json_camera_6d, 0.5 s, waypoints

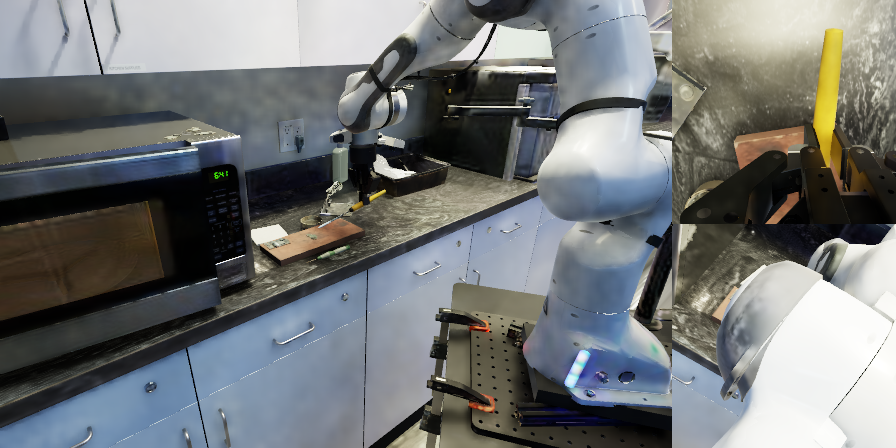R 82 -69 1127, 6 91 40, 50 32 -80, 15. Camera 496, -1 -91 -41
{"arm": {"position": [0.082, -0.069, 1.127], "rotation": [0.862, -0.250, 0.441, 0.503, 0.321, -0.803], "gripper": 0.015}}

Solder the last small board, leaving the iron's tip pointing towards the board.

{"arm": {"position": [0.093, -0.039, 1.182], "rotation": [0.761, 0.036, 0.648, 0.607, 0.311, -0.731], "gripper": 0.000}}
